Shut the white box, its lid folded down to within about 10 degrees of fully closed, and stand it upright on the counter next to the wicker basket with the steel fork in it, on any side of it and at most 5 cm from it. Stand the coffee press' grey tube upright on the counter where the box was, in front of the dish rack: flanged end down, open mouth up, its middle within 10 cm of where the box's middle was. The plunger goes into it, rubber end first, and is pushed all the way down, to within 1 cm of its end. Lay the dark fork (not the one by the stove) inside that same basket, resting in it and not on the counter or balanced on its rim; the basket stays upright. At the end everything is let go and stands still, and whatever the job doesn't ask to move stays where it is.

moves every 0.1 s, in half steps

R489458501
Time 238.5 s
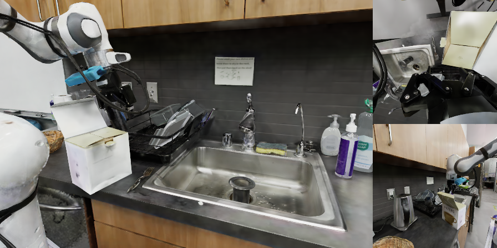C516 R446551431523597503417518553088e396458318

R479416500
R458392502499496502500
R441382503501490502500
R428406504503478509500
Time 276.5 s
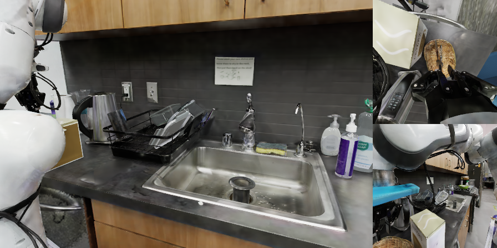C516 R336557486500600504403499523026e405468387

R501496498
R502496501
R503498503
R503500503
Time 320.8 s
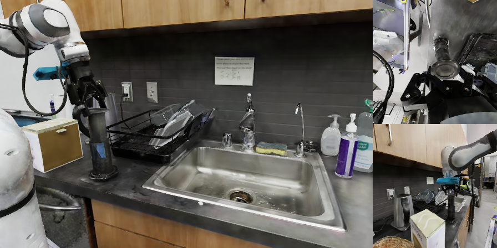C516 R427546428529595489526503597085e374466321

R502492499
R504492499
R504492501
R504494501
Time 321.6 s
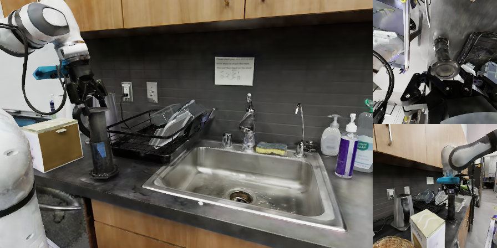C516 R427545428529595490527502596085e373466321

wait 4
R500512500
R500524500
R500534500
R500544500
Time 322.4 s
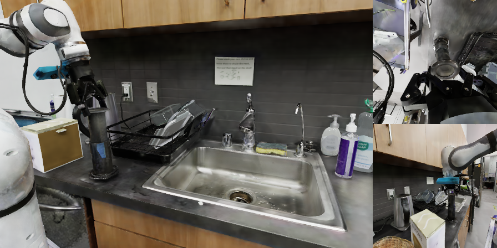C516 R427545428529595489527503596085e373466321

R499550502
R499556502
R499566502
R499570502
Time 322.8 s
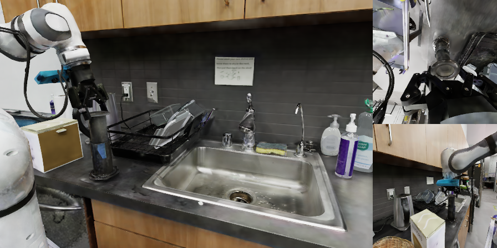C516 R428549428529595489527503596085e374466322

R498570501
R498570499
R496572499
R497572497
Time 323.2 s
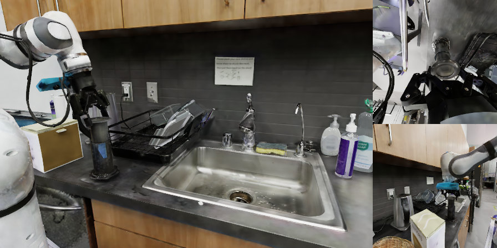C516 R428553428530595489526503596085e374465323

R497574497
R497574495
R497572495
R497568495
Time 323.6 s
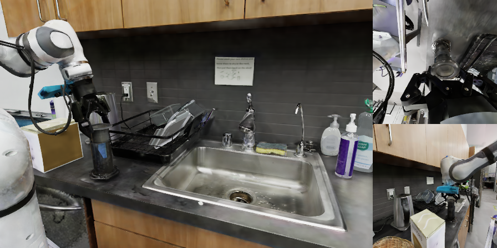C516 R428559429530595489526503596085e375464324

R497560495
R495558494
R496556493
R496552493
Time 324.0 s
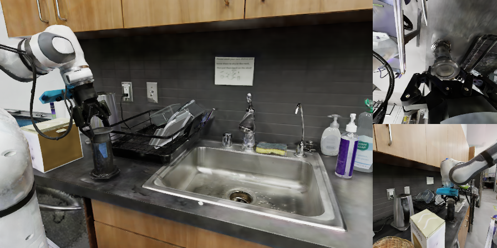C516 R428563429530595489526503596085e376464326

R496552493
R496554493
R494550492
R495544490
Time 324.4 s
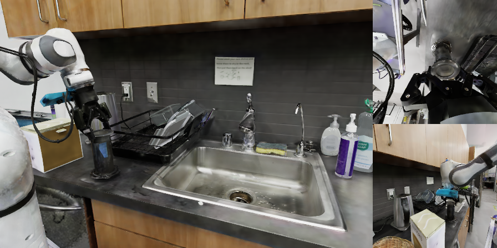C516 R428565429530595490526502596085e376463327

R495540490
R495538490
R495538490
R495538490
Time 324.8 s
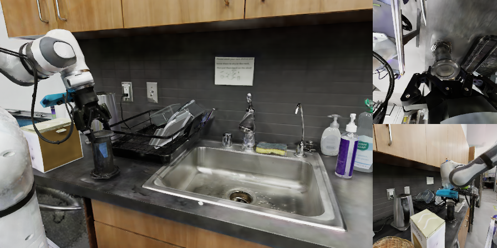C516 R428566429530595490526502596085e376463327

R495534490
R497524491
R498512493
R499506496
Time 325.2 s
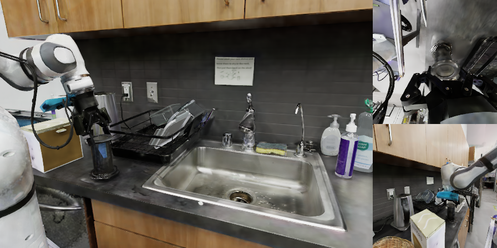C516 R428569428529595490527502596085e376463328

R499506496
R499506496
R499506496
R499506496
R499506496
R499506496
R499506496
R499506496
R499506496
R499504498
R501502498
R501502498500500500514
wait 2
